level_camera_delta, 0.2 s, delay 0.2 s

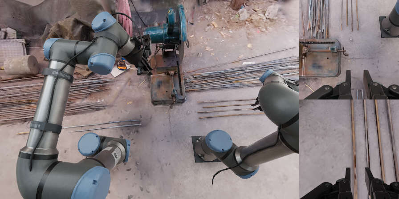R 680 985 451, -40 92 -1, -3 0 100, 23. L 3 636 475, 50 86 2, 3 1 -100, 21. Camera 1200, 0 89 46, 100 -1 0

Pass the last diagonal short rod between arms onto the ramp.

R502493500500500500501 L500500500500500500499
